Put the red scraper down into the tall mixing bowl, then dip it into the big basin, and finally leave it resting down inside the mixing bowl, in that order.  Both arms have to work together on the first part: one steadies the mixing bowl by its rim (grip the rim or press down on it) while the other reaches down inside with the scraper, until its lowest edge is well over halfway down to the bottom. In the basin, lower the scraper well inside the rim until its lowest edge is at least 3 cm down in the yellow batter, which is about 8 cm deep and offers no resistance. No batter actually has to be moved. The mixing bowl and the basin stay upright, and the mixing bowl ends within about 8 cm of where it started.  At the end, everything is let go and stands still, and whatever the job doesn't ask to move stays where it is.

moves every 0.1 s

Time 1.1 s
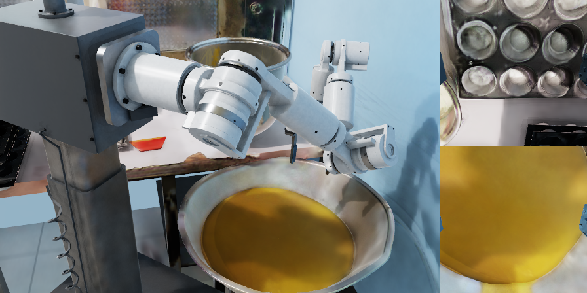C531 R561662496498600500585501447094e564622443 L382638606501600494531494405094e335603594

L505499500500498499500e503501500
L520498502500494495500e510503499
R499501499 L539495502500488491500e520505497
L555490502499483487500e529505495
L568485501498479484500e536506493
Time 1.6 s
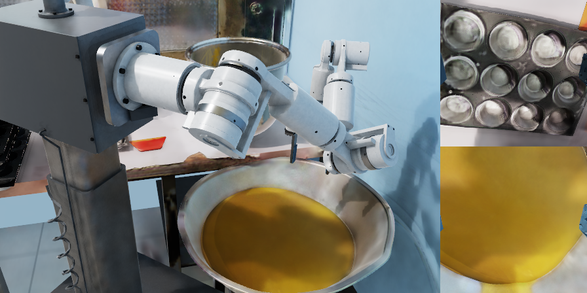C531 R561662496498600500585501447094e564622443 L401635606517598495550487414094e345604592

L577479499495476482500e543505490
L581474495492475480500e547504486
L582470492489474481500e548503483
L580467488486475482500e549499480
L573465487485477483500e545498478
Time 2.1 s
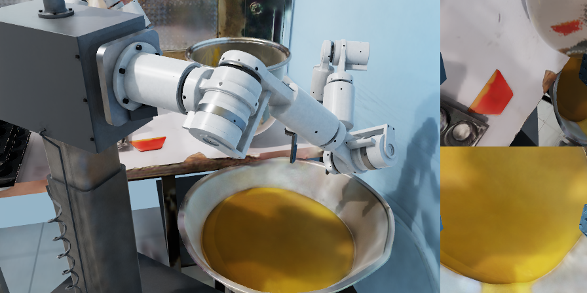C531 R561662496498600500585501447094e564622443 L444619602553585493573451453094e370605584

L566467485484480485500e542496477
L556470484484483488500e536495478
L545475486486486491500e529495481
L532481490490490493500e520497485
L518490494494494496500e511499491
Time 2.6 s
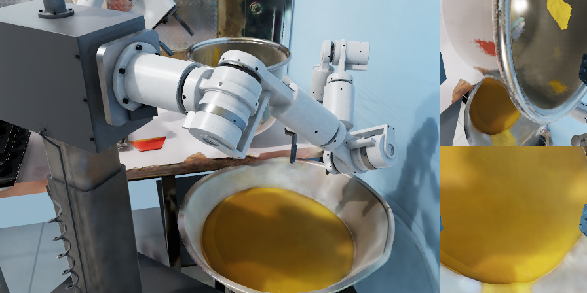C531 R561662496498600500585501447094e564622443 L469606594569572489571430488094e386603574

L506497499498498498500e504500497
hold
hold
hold
L500501502
hold
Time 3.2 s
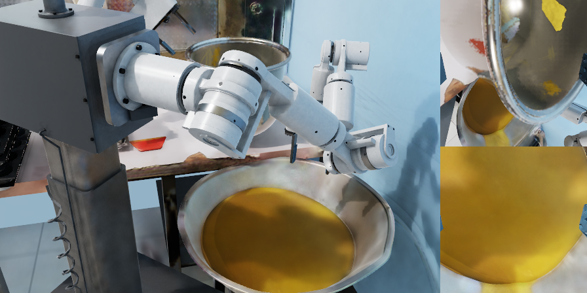C531 R561662496498600500585501447094e564623443 L470605594570571490570429490094e387603573

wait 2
R497502503e499501502
R491507511501499499500e495502505
R482512522503497498500e490504510
R473516532504495497500e485506515
R463518540506493496500e481506520
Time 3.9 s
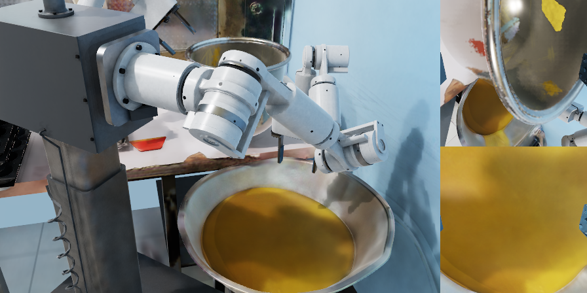C531 R552669507502600505588500452094e559624448 L470605594570571490570429490094e387603573

R453519546508492495500e478506522
R442519550509490494500e474505525
R432516551511487494500e471504526
R424512552514485495500e470503525
R416507549516484496500e470501524
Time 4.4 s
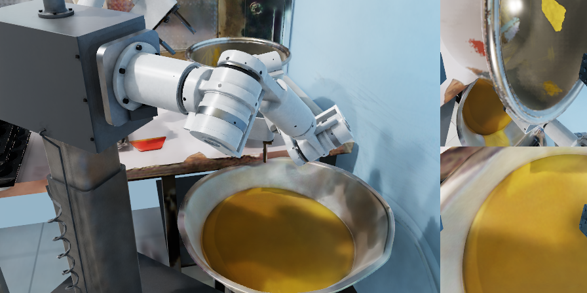C531 R517677534509596527596499472094e545627461 L470605594570571490570429490094e387603573

R409501544518483497500e469499524
R407496535518481498500e470497522
R406492526517480499500e471496521
R410490518516481500500e472494519
R416488510515482501500e475494517
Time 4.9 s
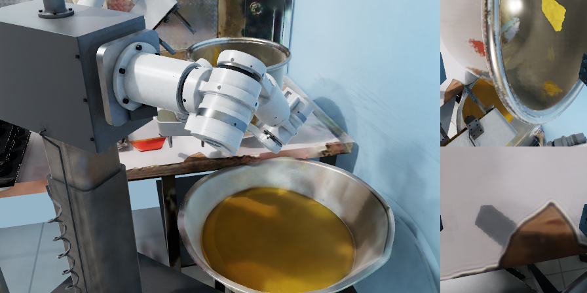C531 R468674550496582557600501506094e530625472 L470605594570571490570429490094e387603573

R424488502513483501500e478494514
R439490498511486501500e482494511
R455492496508490502500e488495507
R473495497504494501500e493497504
R492499499e497499502
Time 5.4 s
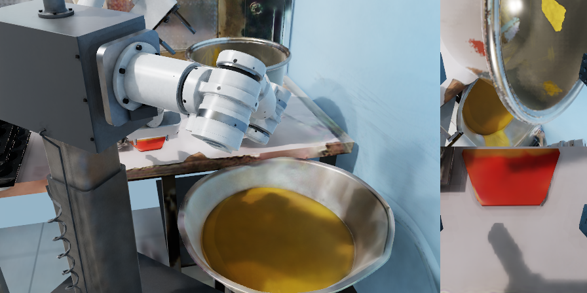C531 R443671549482572567597500525094e522623477 L470605594570571490570429490094e387603573

hold
hold
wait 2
L506510502e500505498
L518531505e499514493
L519536506e499516492
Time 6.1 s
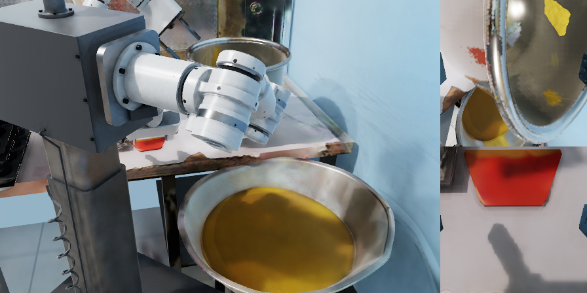C531 R443670549482572567597500526094e522622477 L474613596570570490570429490094e387606572

L508518502e500508496
L501504500
hold
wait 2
R498503504e499501500
R495511514e494502500
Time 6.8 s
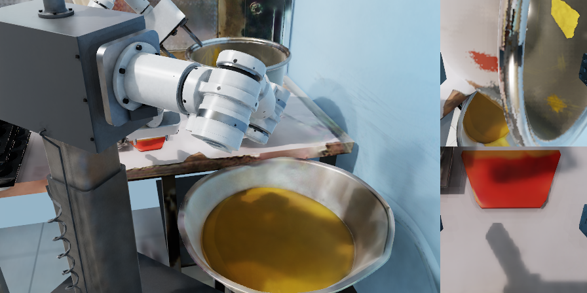C531 R443672551482572567597500525094e521623477 L475616596570571489570429491094e387608571

R493519523500499501500e491503500
R493524527e489503500
R495523524e488503501
R497514515e492502500
R499505505e497501500
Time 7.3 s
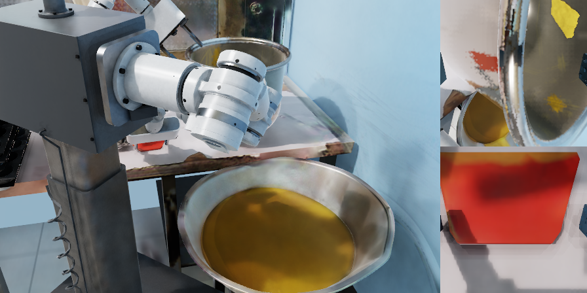C531 R440682562481572567596501526094e517624477 L475616596570571489570429491094e387608571

hold
hold
hold
hold
R499500500 L500500500500500500460
R498500500 L500500500500500500460
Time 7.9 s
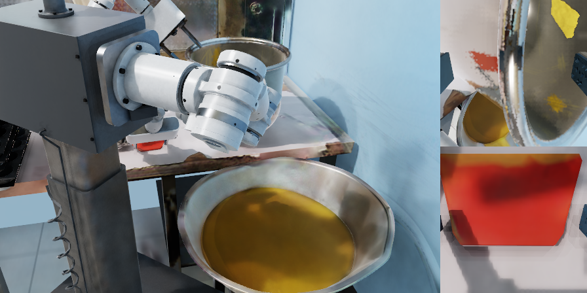C531 R440682562481572567596501527094e516624477 L475616596570571489570429491077e386608571

L500500500500500500460e489499511
R499501500 L500500500500500500460e485498515
R499502500 L499500501500500501460
R499502501 L500500500500500500460
R500502501 L500499499500500500470
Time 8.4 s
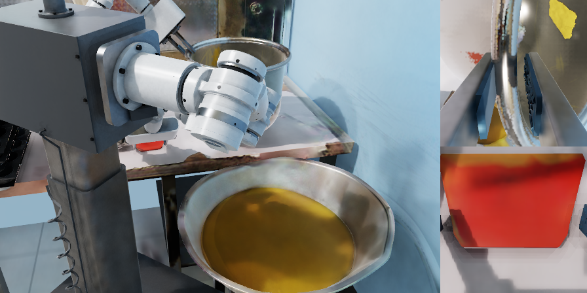C531 R439682562481572567596501526094e515624477 L476615597570570490570429491015e384607574

R500503501e498506495 L500501499500500501483e484497515
R500503501e497507495 L500500500501500500487e482497516
R500502500 L499501500500500500487
R500502500 L500501499500500500487
hold
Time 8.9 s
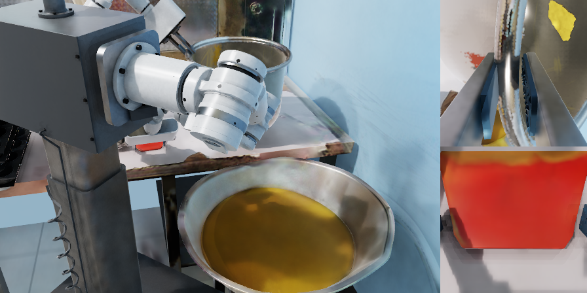C531 R439683562481572567596501527094e514626476 L476615596571570490570429490014e380607577

R500501500500499499460 Le489496510
R500501500500499499460 Le490496509
R500500501500500500460
R500500500500500500460
R500500500500500500460
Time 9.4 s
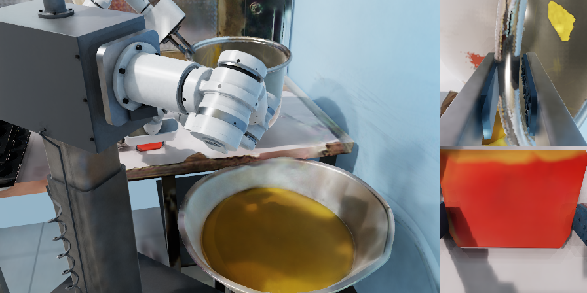C531 R439683563481572567596501527085e514626476 L476615596571570490569429490014e378606579

hold
hold
hold
hold
hold
R503492504500501500490e502496503
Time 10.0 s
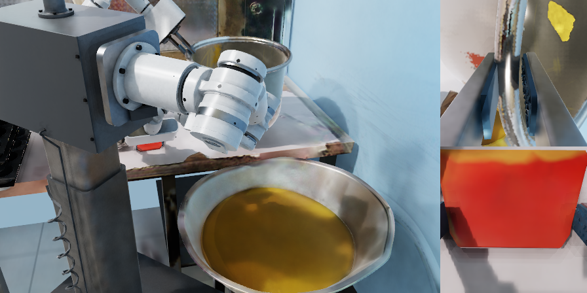C531 R439683563481572567596501527085e515624477 L476615596571570490569429490014e378606579

R513469514500503500490e505484511
R523440524500505500490e510469521
R526415525500506500490e512454527
R523398518500504500490e512443528
R517389508e511437525
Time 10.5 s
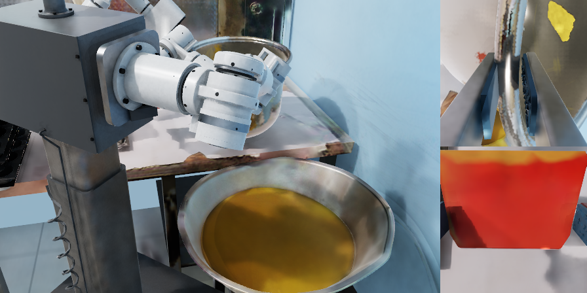C531 R450643572486573567598501520085e519604488 L476615596571570490569429490014e378606579

R510393493501498499490e508437520
R505405483502495497490e505442513
R502427480502495497490e503453508
R501457487501497498490e501471504
R501484495e500489501
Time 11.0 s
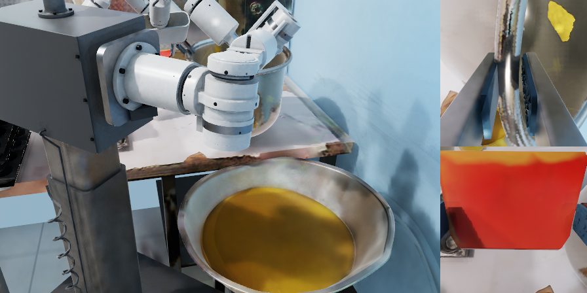C531 R451605565483571568596497526085e521580494 L476615596571570490569429490014e378606579

R500497499
hold
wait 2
R512496506500502499490e502500500
R541489518497508498490e505497499
R573484525492513498490e509494499
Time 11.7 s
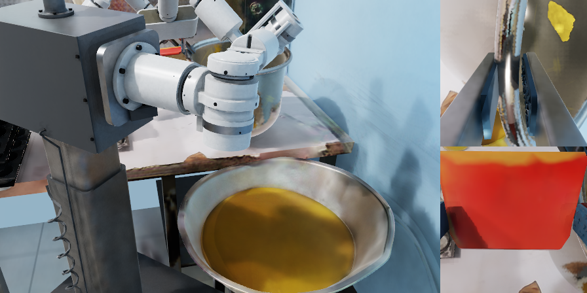C531 R463602569490575566598496519085e522579494 L476615596571570490569429490014e378606579

R591484519488515499490e512493498
R588491506485513502490e513492498
R570497496485508504490e512493498
R542500493491504503490e508495498
R515500496497502501490e504499499
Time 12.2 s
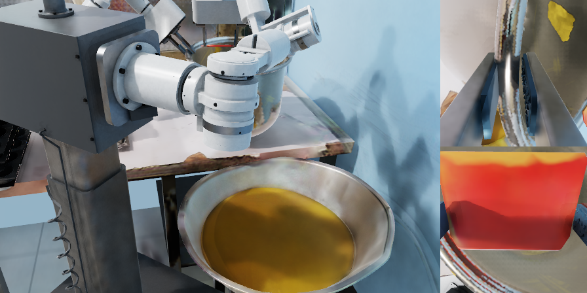C531 R500598571498587550600500503085e528576493 L476615596571570490569429490014e378606579

R502500499
hold
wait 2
R502506505499500501490e499502500
R506523517498500503490e497511501
R512545529497500504490e495522500
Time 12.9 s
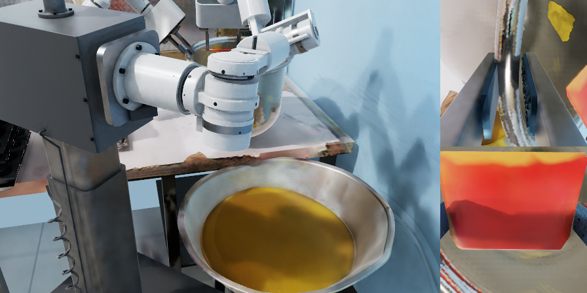C531 R502605576496588547600503503085e527579493 L476615596571570490569429490014e378606579

R519569534496501504490e492529500
R522588529494501503490e491534498
R521599518492499502490e489533497
R518599506492499500490e490531496
R511581497494499499490e492525496
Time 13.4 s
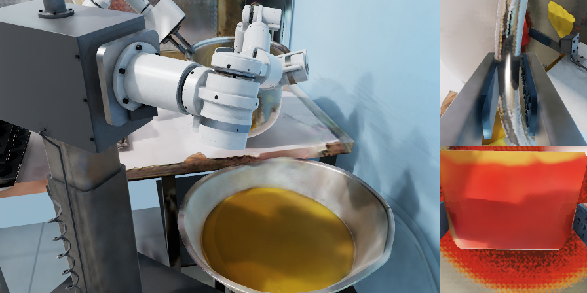C531 R513653586493593537600506504085e523594492 L476615596571570490569429490014e378606579

R506552494496498499490e495516497
R502520497e498506499
R500503500
hold
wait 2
R499488501e502496501
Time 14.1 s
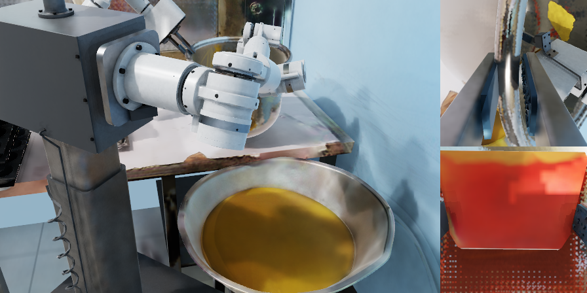C531 R514661585493594534600505505085e522597491 L476615596571570490569429490014e378606579

R496459502502500501490e507485503
R490426499504498502490e514472503
R484403491504496502490e517460503
R481397477503495500490e517452502
R481404463502493497490e516451499
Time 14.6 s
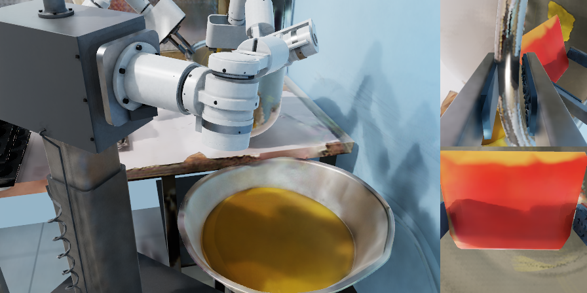C531 R504617579488591539599507512085e528580492 L476615596571570490569429490014e378606579

R485420456500492495490e513454496
R490442459499493494490e509462496
R495467473499496495490e505476496
R499488490e502491499
R500498498
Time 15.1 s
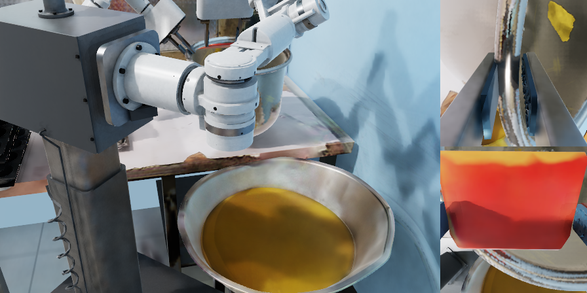C531 R501596564492593537598500521085e533565490 L476615596571570490569429490014e378606579

hold
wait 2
R508499491499500500490e508499497
R528496468495499500490e528497488
R548494442491498499490e546495476
R558496425489498497490e554494468
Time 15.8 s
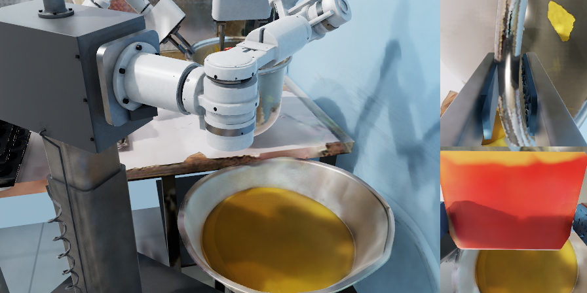C531 R515594546493596528597501523085e544564485 L476615596571570490569429490014e378606579

R553498425489498496490e548495466
R536499447492498497490e531496475
R515500480497500499490e512498490
R503500497
hold
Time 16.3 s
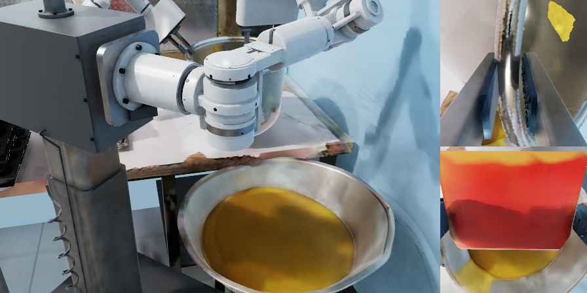C531 R528594528496598518597500524085e557565475 L476615596571570490569429490014e378606579

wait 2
R501507502e501505500
R505529505497502501490e504519498
R511559507494505502490e508536496
R514585506493506502490e510552491
R515608497491506502490e510563484
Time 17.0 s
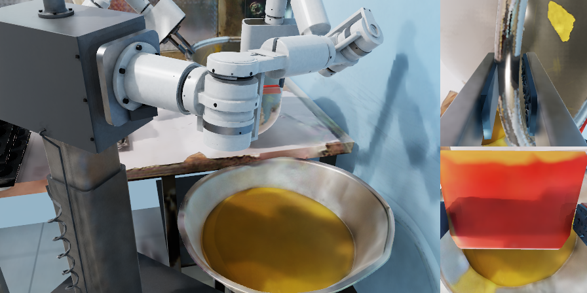C531 R532623531494599510598504517085e560581472 L476615596571570490569429490014e378606579

R514625484489506502490e508569477
R510634468487504501490e504571470
R504633452487502500490e500567464
R498625440488501499490e497561459
R494608434489499499490e495551459
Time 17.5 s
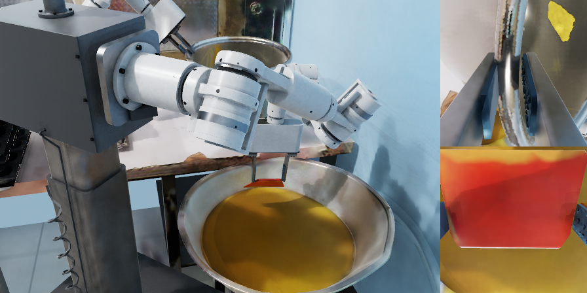C531 R535691509494599489599507510085e561614455 L476615596571570490569429490014e378606579

R490587436491498500490e494540462
R490564445492498500490e494529470
R493537466495498500490e496516482
R497513487e499505492
R500502498
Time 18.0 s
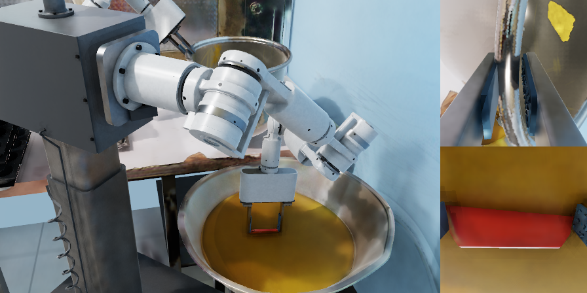C531 R531715490495598479599508513085e559626445 L476615596571570490569429490014e378606579

hold
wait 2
R501493507501501500490e502497502
R505473525503502500490e503489512
R509447545506502500490e505477524
R511421560509502500490e507464534
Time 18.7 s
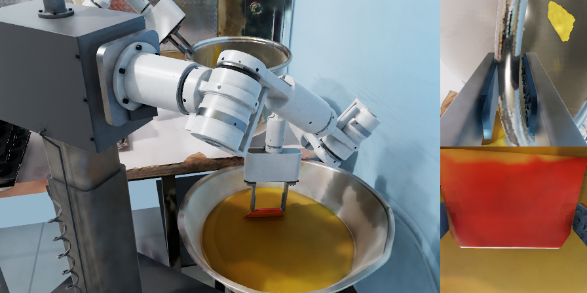C531 R535698503495599486599507510085e560618451 L476615596571570490569429490014e378606579

R508399566511502500490e506453540
R505380564512500500490e503442542
R498369552512498500490e500435539
R493366538513497500490e497430533
R489372520512495499490e494430525
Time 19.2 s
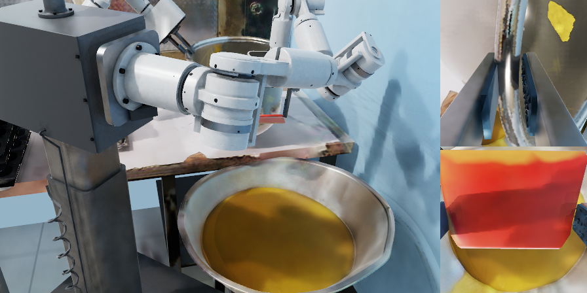C531 R534632530494600507599505514085e561587470 L476615596571570490569429490014e378606579

R486385507511494498490e491434518
R485405497508493498490e490442512
R488430494506495498490e491456506
R492459494504497498490e494474503
R497485498e498491501
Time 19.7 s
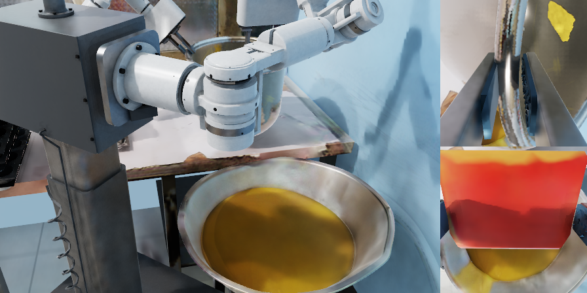C531 R528594529496598519597500523085e557564475 L476615596571570490569429490014e378606579

R500498500
hold
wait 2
R494500512502501501490e494500505
R479500541506503502490e480502517
R465501568510505503490e463504528
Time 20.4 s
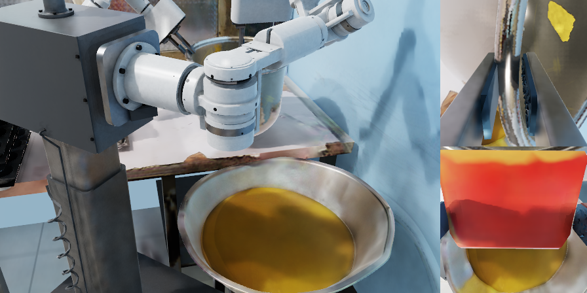C531 R523594541495597525598500520085e551564480 L476615596571570490569429490014e378606579

R458504576512505503490e455506530
R462506566510505502490e457505525
R474505541506503500490e470502515
R490502515e488500506
R497500502
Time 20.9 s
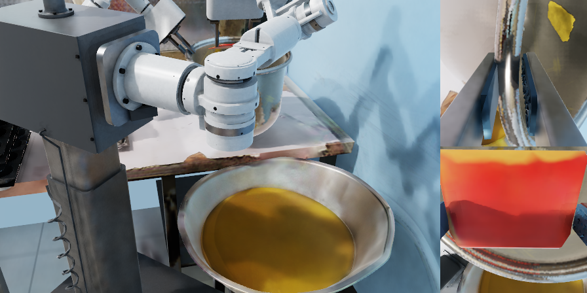C531 R508596564495593537599500515085e536566489 L476615596571570490569429490014e378606579

hold
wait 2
R501503506500501501490e498501501
R502512519501504503490e493507504
R505525534502508505490e488515507
R509542543502510505490e482521508
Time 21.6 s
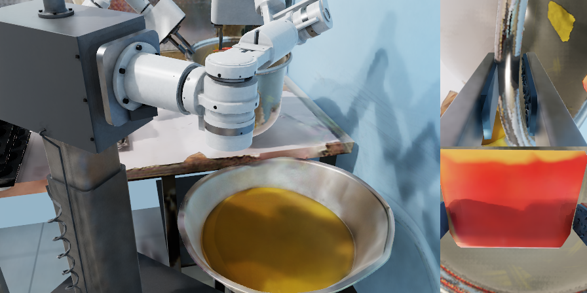C531 R512604575494592540600505505085e532570491 L476615596571570490569429490014e378606579

R513559545501512503490e478526509
R514575539498512501490e474527508
R512587527496509499490e472528507
R507593513495506497490e473528505
R502592501494503495490e475525502
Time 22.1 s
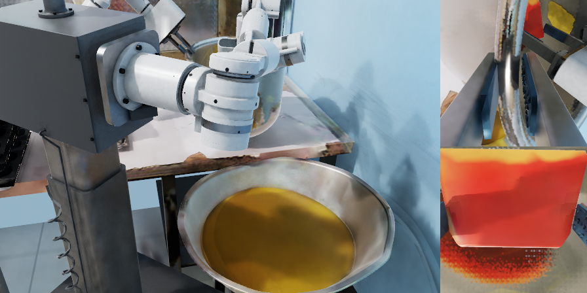C531 R518648589502594535599503488085e520584494 L476615596571570490569429490014e378606579

R495580493494500496490e477519502
R492560490495498497490e482514501
R493536492497498498490e488507501
R497513497e495502500
hold
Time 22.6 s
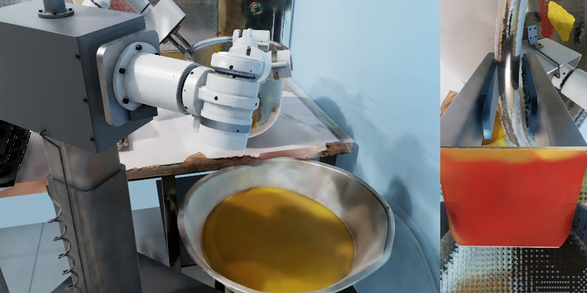C531 R516670586505596529599498489085e513590495 L476615596571570490569429490014e378606579

hold
hold
hold
R500501500 L500500500500500500540
R500502500 L500500500500500500540
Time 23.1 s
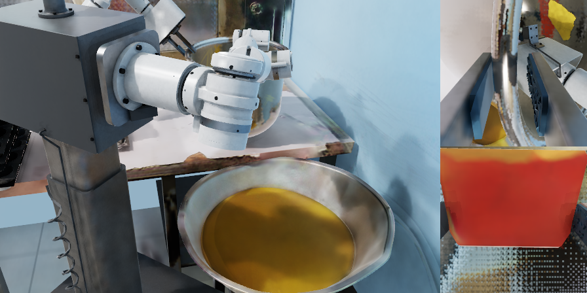C531 R516670586505595529599498489085e513590495 L476615596571570490569429490027e377606579

R500503499 L500500500499500500540
R500502500 L500500500499500500540
R500502500e498493502 L500500500500500500540e493496506
R499502500e498494501 L500500500500500500533e492496507
R500502500 L500500501500500500520
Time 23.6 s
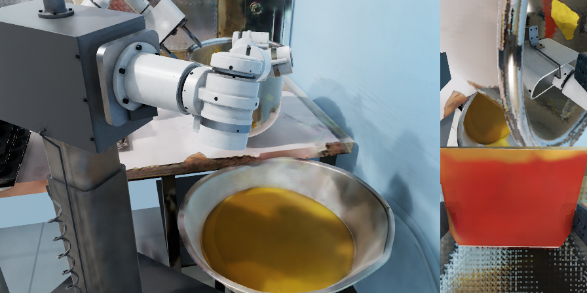C531 R515671586504596529599498490085e513589495 L475616596570571490570429490091e376605581

R500502500 L500500500500500500506
R500501500500501500514
R500501500500500500510
R500501500500500500507
hold
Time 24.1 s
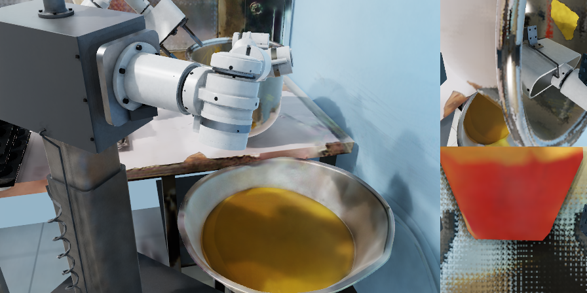C531 R516672586505596529599498489094e514589495 L475616596570571490570429490094e376605581

hold
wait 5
R501492502e500492502
R504472507502501502500e505488501
R506446512504502504500e514488500
R504424510506500504500e519483499
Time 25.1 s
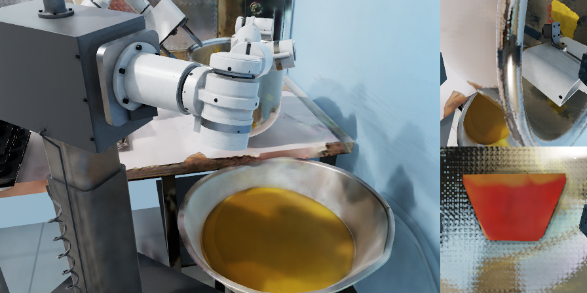C531 R516655590501594533599503488094e516584495 L475616596570571490570429490094e376605581

R500411502506498504500e527481496
R494405490505494504500e527475495
R489408477504491502500e527475494
R487419463502489499500e527475492
R488433455501488497500e525476491
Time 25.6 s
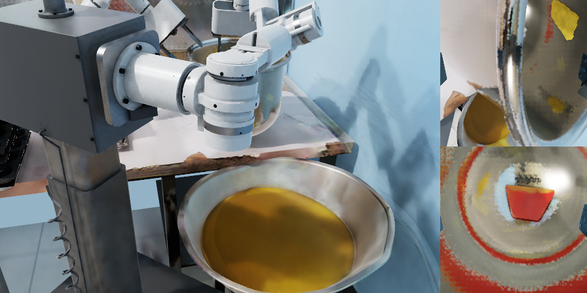C531 R510608578492592540600507504094e530572492 L475616596570571490570429490094e376605581

R492451454499489495500e520480491
R495466461498491494500e514483493
R499483475499495496500e508490495
R500494491e504497498
hold
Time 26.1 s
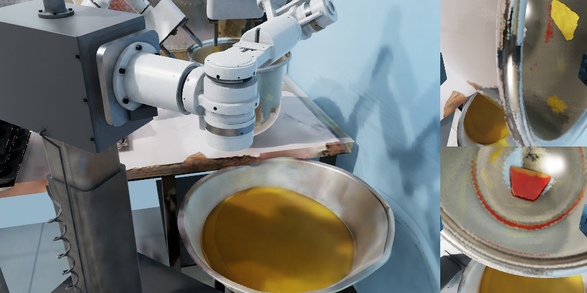C531 R508596564494592538599500515094e536566489 L475616596570571490570429490094e375605582

hold
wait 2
L490486502e497493505
L470462505e489482513
L465459505e488480515
L483480502e494490507
